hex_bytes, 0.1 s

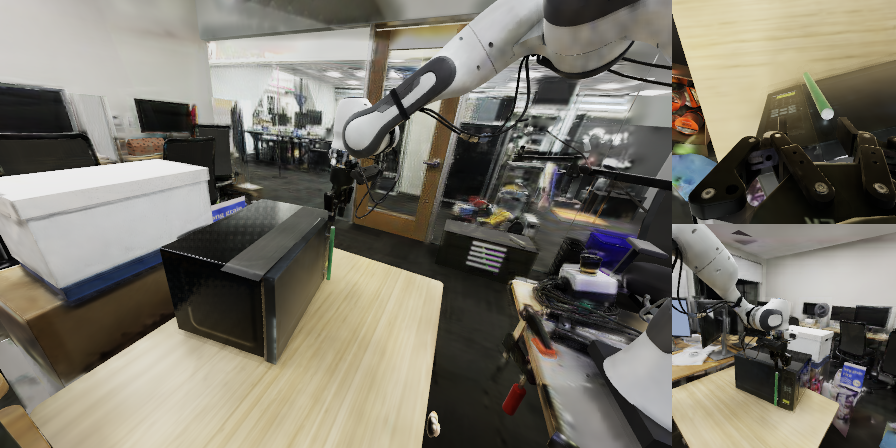R 24 290 732, -5 100 5, -53 1 -85, 53. Camera 561, 3 40 92, 100 -8 0

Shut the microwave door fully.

85E7E677F80080080032A
